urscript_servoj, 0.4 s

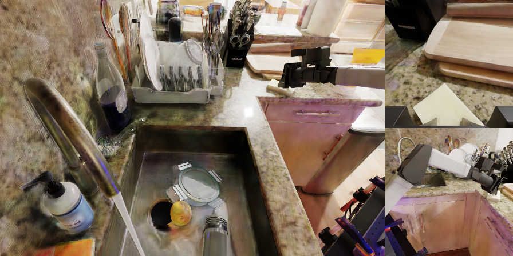R joints -17 137 113 -5 4 3, 623 -199 28, 82 -32 -47, -37 -93 -2, 37. Camera 218 612 488, 59 -44 -68, -58 -82 4
servoj([-0.2965, 2.3844, 1.9809, -0.0896, 0.0617, 0.0535])
rq_move(126)

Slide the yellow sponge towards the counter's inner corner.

servoj([-0.4133, 2.3477, 1.9106, -0.2055, 0.0711, 0.0534])
